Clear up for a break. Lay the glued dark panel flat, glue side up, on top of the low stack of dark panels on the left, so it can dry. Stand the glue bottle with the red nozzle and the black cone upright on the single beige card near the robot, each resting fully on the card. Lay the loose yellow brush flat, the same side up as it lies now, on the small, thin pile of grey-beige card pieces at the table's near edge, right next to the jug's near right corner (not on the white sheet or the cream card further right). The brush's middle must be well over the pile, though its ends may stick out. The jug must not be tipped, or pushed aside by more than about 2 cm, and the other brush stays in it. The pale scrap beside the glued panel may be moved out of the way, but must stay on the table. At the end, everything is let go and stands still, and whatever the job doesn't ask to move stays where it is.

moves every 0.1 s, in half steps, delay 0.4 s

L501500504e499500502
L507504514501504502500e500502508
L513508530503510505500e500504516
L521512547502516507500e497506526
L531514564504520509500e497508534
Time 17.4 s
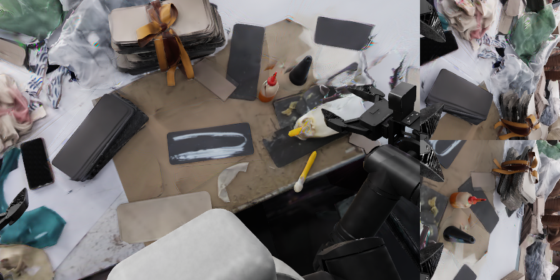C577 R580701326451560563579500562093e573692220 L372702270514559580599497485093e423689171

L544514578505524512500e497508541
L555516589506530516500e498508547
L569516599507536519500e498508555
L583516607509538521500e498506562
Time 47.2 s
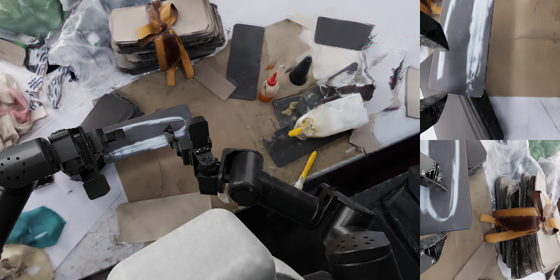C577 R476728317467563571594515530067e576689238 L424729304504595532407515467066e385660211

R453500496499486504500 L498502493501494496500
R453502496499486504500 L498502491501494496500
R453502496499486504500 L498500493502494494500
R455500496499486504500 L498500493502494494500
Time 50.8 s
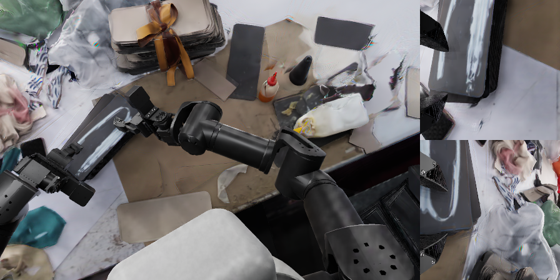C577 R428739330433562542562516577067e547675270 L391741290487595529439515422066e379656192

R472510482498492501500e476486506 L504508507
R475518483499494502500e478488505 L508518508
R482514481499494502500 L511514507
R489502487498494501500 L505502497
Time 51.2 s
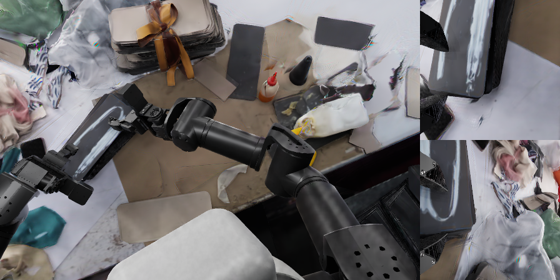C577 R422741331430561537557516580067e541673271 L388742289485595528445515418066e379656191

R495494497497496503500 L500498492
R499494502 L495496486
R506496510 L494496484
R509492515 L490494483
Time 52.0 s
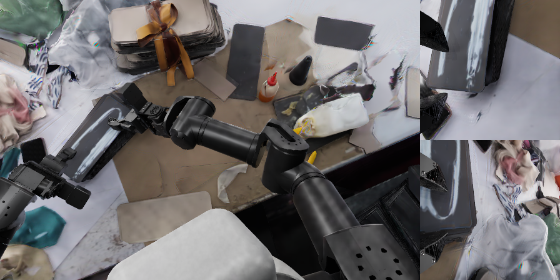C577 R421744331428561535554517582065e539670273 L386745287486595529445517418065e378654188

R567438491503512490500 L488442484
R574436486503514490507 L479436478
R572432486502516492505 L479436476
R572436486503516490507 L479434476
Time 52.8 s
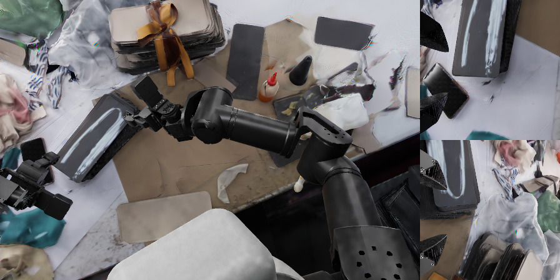C577 R445724330443568546569508572072e561668278 L381726280487595529446518418065e372632182

R573440488503514490505 L478438473e516390496
R540462496503508497500 L486464484e511434499
R506486500 L494488492
R498498499e495508495 L507500496
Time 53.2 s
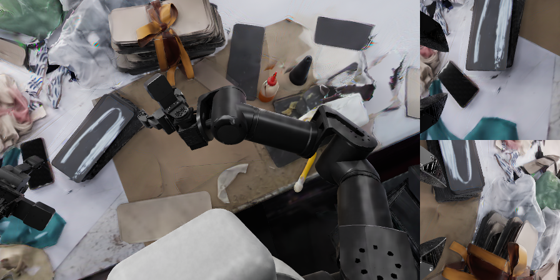C577 R459714328453571552577503564079e570666277 L377715275487595529446518418065e371614181

L504500499
R498496499
hold
hold
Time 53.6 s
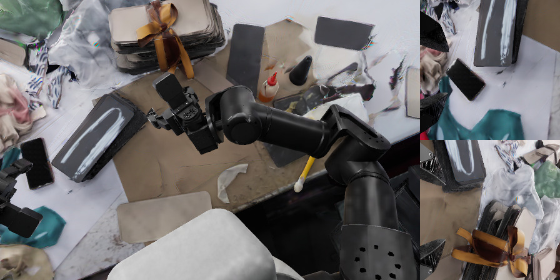C577 R466708327458572555580500561083e574665277 L375708273486595529445518418065e372602180

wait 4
R506502502e502498501
R522506510501500498500e517488505
R546510521502498494500e539474508
R571512529502496492500e558460509
R592514535501496490500e573448505
R616514539501498490500e585436498
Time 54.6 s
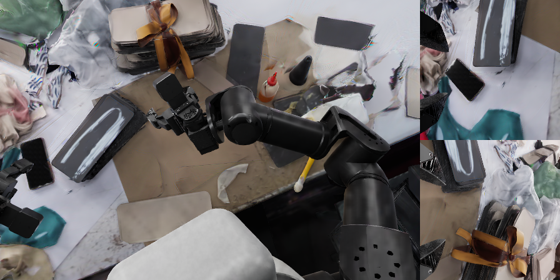C577 R467708327458572556580500561083e575665276 L375708273486595529445517418065e372602180

R632508539499500489500e594426488
R648506535497502489500e597418476
R654498526496504491500e597414464
R663492518496508493500e592414448
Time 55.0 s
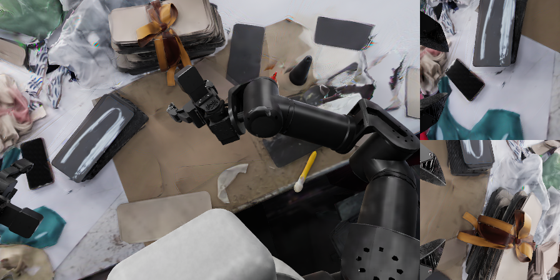C577 R482711333460574555578496563083e588657277 L375708273486595529445517418065e372602180

R660486507493510496500e585416438
R654482497492512498500e575420429
R641478490492512500500e564430424
R624476483493512502500e552440423
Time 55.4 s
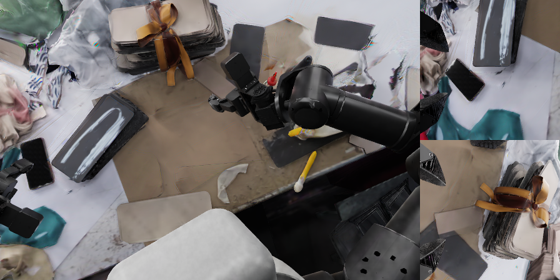C577 R512711339466577553578492562083e607641271 L375708273486595529445517418065e372602180

R605476480495512505500e540450426
R582480478495512505500e530462435
R558484482497510505500e519474451
R532490490499504504500e510484470
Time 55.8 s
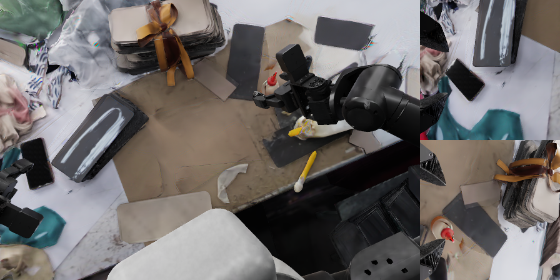C577 R542707338470580551582495556083e621626257 L375708273486595529445517418065e372602180

R514496493e504494486
R502498499
hold
hold
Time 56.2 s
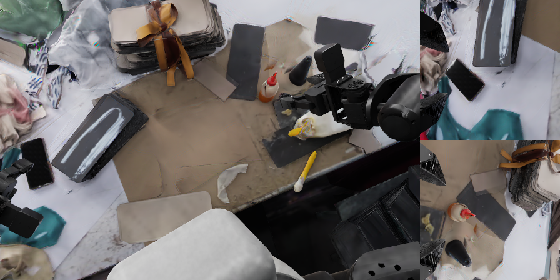C577 R557704335471581551586499551083e627618245 L375708273486595529445517418065e372602180

hold
R499512504
R496522507
R494528509
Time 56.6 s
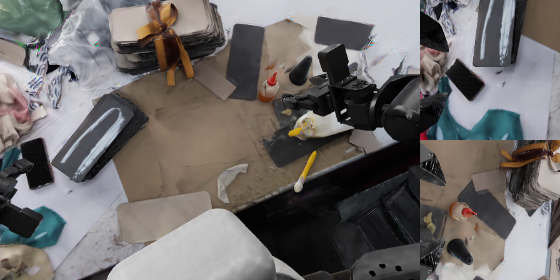C577 R557703334471581551586499551083e627618244 L375708273486595529445517418065e372602180

R494530509
R495530511
R496530509
R496524507
R496524507
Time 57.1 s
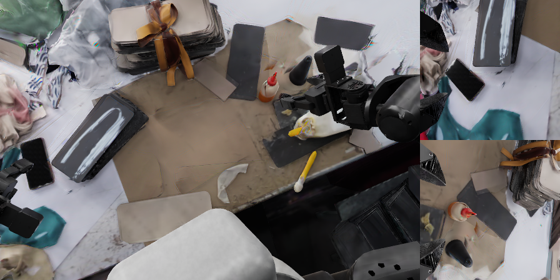C577 R556707336470581551586499551083e627619246 L375708273486595529445517418065e372602180

R496526509
R494530509
R494530509
R496530509
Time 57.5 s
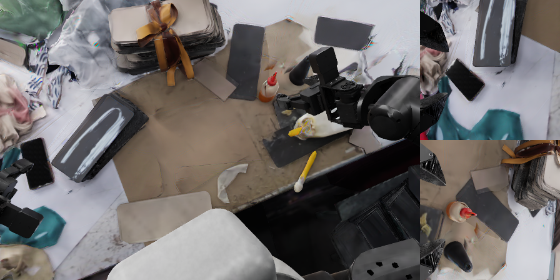C577 R555712338471581551586499551083e626622249 L375708273486595529445517418065e372602180

R496530509
R496524507
R496524507
R496526509
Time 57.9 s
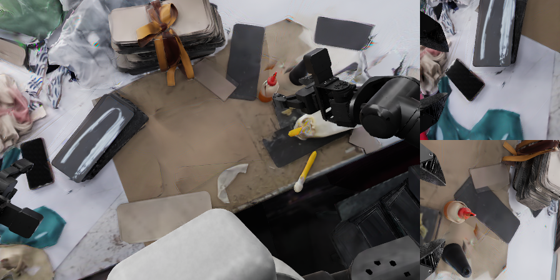C577 R554717340471581551586499551083e624624252 L375708273486595529445517418065e372602180

R494530509
R494530509
R496530509
R496530509
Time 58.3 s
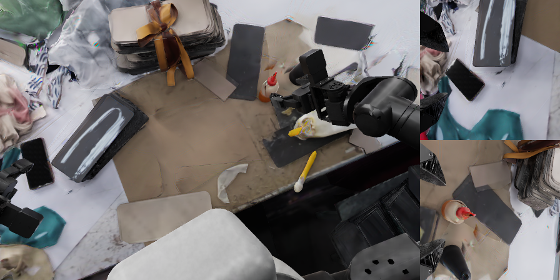C577 R553722342471581551586499551083e622627255 L375708273486595529445517418065e372602180

R496524507
R496524509498500501495
R495526511500500500495
R494528513
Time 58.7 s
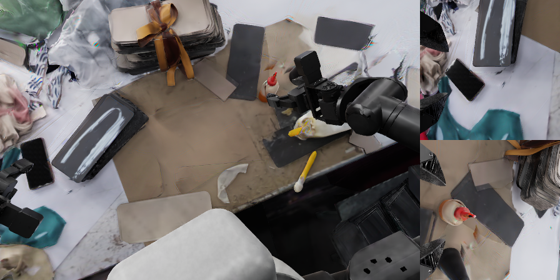C577 R552727344471581551586499551083e620630258 L375708273486595529445517418065e372602180

R494530509
R495528511
R495528511
R496522509
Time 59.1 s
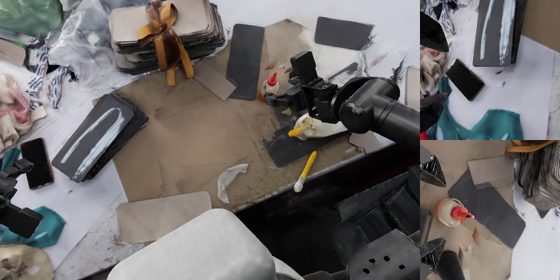C577 R551732346470581551586500551079e618632261 L375708273486595529445517418065e372602180

R496522509
R493524513
R493526513
R492526514
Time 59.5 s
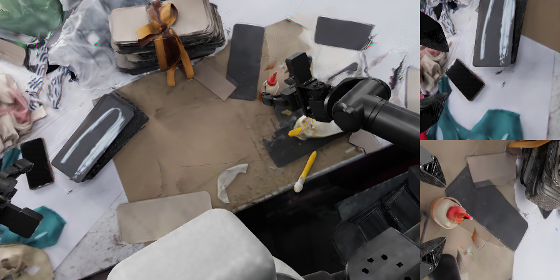C577 R549737349470581551586499551078e616635263 L375708273486595529445517418065e372602180

R494528515
R492528514
R496522509
R497510503498502501460
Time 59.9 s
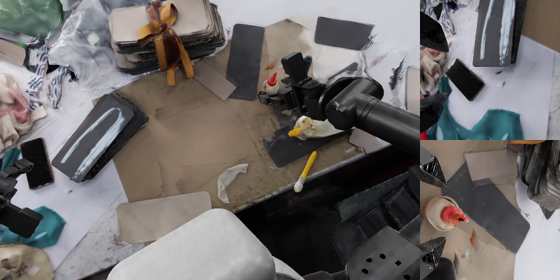C577 R548742351470581551586499551078e613638266 L375708273486595529445517418065e372602180

R500504500498502499460
R500502500500500500460
R499500502500500500460
R499500502500500500460
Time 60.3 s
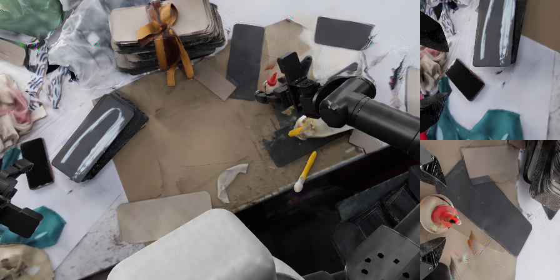C577 R546746354470581551586500551075e610641268 L375708273486595529445517418065e372602180

R500500500500500500460
R500478500
R498454499
R484424498
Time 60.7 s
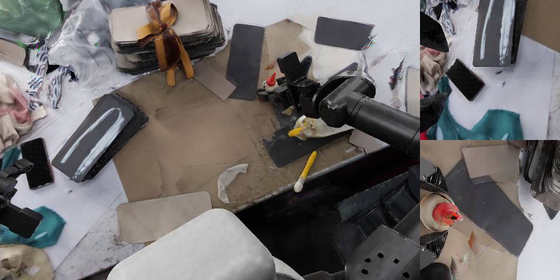C577 R546746354471581551586500550058e610641268 L375708273486595529445517418065e372602180

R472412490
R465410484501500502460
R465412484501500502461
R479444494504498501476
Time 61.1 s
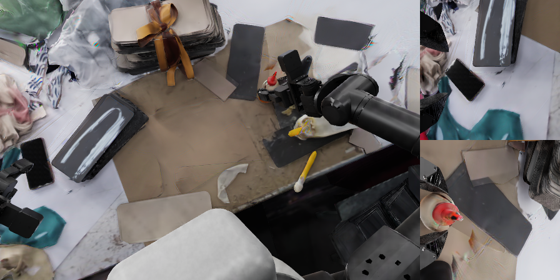C577 R546741352471582550586500550057e611639267 L375708273486595529445517418065e372602180

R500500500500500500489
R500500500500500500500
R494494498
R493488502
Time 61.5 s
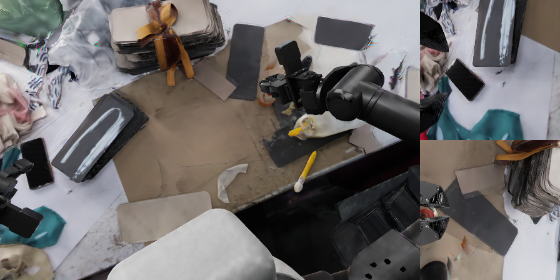C577 R540725349471581550587500550006e614633266 L375708273486595529445517418065e372602180

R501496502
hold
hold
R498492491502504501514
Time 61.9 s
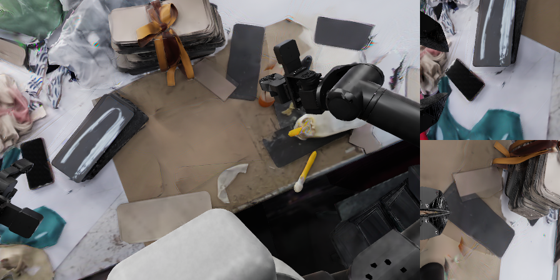C577 R539724349470581551586500551000e614633266 L375708273486595529445517418065e372602180

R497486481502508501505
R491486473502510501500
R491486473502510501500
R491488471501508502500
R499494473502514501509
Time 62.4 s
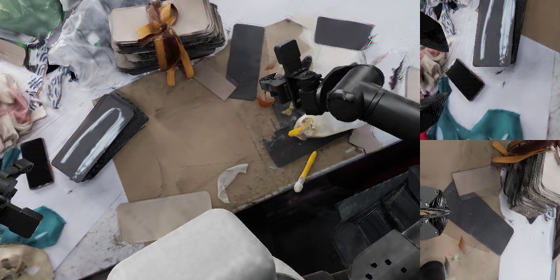C577 R539723349471580552587500548004e615632265 L375708273486595529445517418065e372602180

R506502470502518501509
R505506466502518501507
R508510471500514500500
R505510474501512502513
